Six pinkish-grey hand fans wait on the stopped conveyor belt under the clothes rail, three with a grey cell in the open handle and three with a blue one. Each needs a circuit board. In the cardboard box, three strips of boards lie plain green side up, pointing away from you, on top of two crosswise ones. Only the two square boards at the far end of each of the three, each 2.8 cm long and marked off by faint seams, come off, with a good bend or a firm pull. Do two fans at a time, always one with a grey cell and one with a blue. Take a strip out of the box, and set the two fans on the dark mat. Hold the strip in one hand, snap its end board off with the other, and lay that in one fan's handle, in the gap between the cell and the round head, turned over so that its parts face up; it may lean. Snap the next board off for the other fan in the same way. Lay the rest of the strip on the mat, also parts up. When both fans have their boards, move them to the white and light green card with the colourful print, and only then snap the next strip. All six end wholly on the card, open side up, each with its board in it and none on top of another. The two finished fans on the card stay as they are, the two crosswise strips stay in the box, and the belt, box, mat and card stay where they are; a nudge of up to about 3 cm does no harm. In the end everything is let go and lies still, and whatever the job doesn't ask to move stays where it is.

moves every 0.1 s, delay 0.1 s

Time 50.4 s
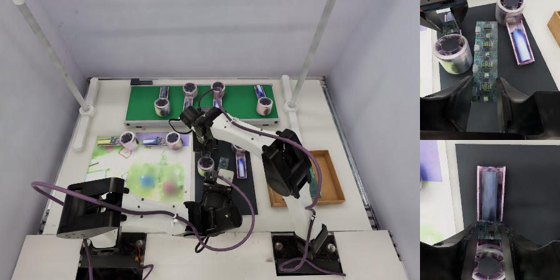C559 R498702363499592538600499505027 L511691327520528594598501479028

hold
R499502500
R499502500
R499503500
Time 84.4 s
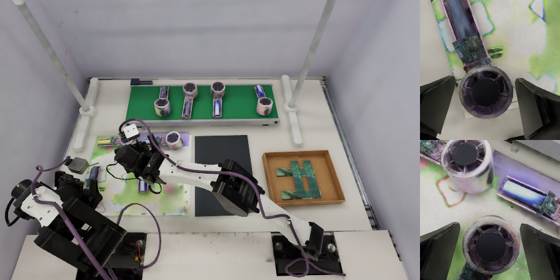C559 R437703360465554577589493545078 L400704320519574565597496476077

R504511499 L507508496497500496500
R505506498 L505502495498500497500
R503498498 L502496495
R503482495 L500482493
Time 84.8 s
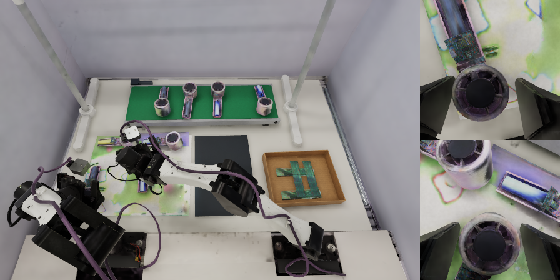C559 R438705359466555576589492545078 L402706320522574563597492476077

R504468493 L499470491
R505454491 L495456492
R505439490 L495448493
R507424498501500504500 L505454503
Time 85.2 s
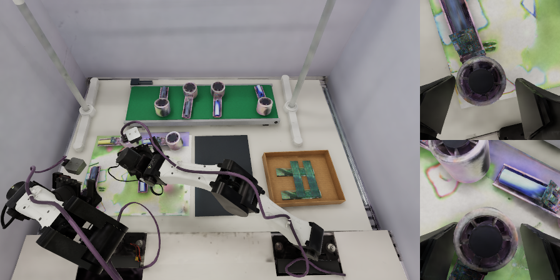C559 R440706358468558575588489545078 L400699318521575563597492477077

R504426501502500506500 L510469503
R509424510503501507500 L516475512
R507439508502500506500 L512482509
R516448517502500504505 L513483521
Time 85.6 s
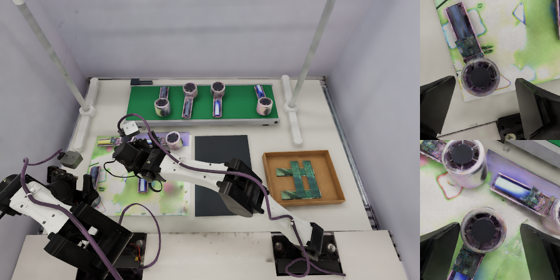C559 R441695357467557576589490546078 L403691319523574563596492474077

R524452526502500503505 L513485529
R531451532502500503500 L517486538500498501500
R524455524501498503500 L506488530501495502500
R522460524501497504500 L502490531501492503500
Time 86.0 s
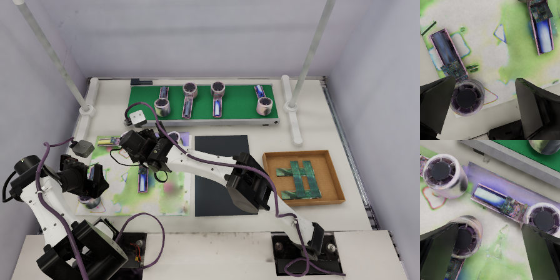C559 R448689365471556577590490541082 L411688327529574561594489468077

R520466522501496504500 L502491535501491503500
R525473524501495503500 L508491542501493504500
R519472519501494503500 L505491537501494504500
R521469526502495504500 L502489539502491504505
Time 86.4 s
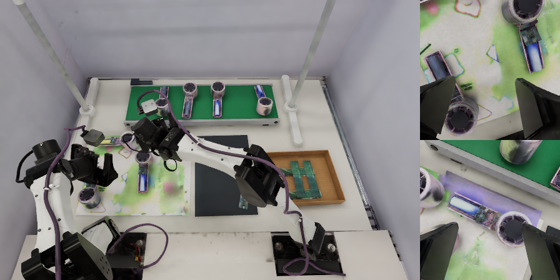C559 R456687373473557577591490540082 L418687335530574560594488467077

R521465528503495505500 L501485543503491505505
R524466529503495505500 L505481550505492506500
R519467523503495505500 L502477546507493506500
R519467525504495505500 L501476548508492506500
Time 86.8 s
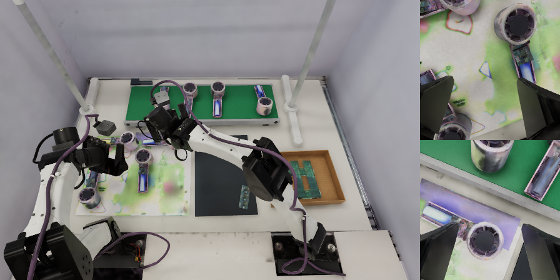C559 R465687382474558577592490539082 L423688344531576557594486468082

R519467525504494505500 L502476549507492505500
R523468528503494504500 L508475554507494505500
R518468523503494504500 L505476547508495504500
R520467526504495505500 L505475548509494504500
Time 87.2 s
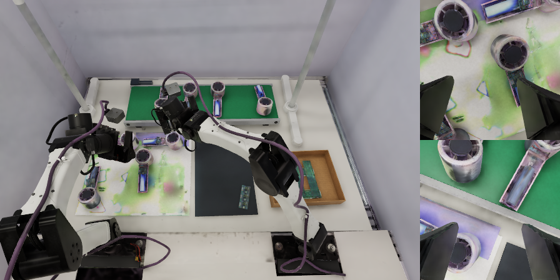C559 R473686391474558577592491538082 L428686354530577557594487469082

R521467526504495505500 L506475549509494504500
R523467528504494504500 L512473556509495504500
R518467522504494504500 L509475549508495504500
R520466525505494504500 L508476548509494504500
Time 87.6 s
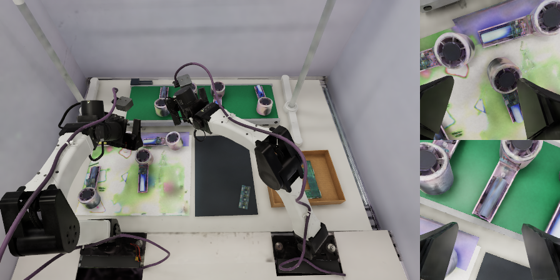C559 R482686399475558578593491537082 L434684364530576557594487468082

R519466526505494504500 L509476549509494504500
R522466529505494504500 L513475554509495503500
R516466524505494504500 L510476548509496503500
R517467528505495505500 L510479548509495503500
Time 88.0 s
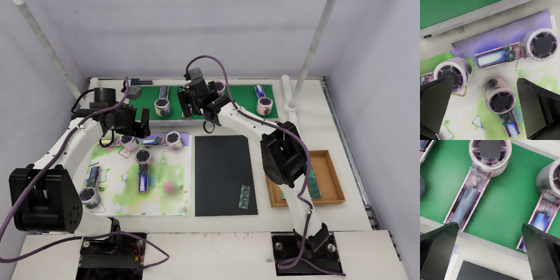C559 R493686408476558577593491536082 L440683376529576558594488468082

R516468530506494505500 L511482549509495503500
R518471534506494505500 L516483555509496503500
R513477528505494504500 L513484548509496502500
R514484528505494503500 L511484545509496502500
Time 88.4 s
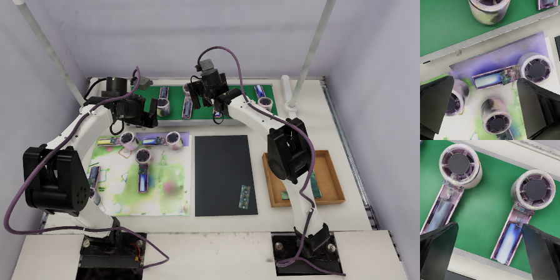C559 R500682415475556579593493535082 L445683385529576558594489468082

R510489525504494502500 L508483542509495502500
R508491524503493502500 L509482543509495502500
R505489522504493502500 L509484539509496502500
R505487519504494502500 L507484533509496502500
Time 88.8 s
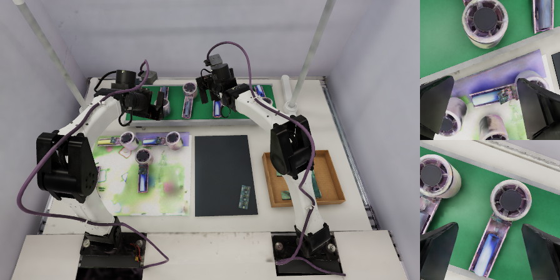C559 R506684422475556579594493534082 L449684393529576558594489468082

R503486515504494502500 L504483530509496502500
R499485514504494502500 L503481529509496502500
R498485513504494502500 L502481528509496502500
R498485513504494502500 L502481527509496502500
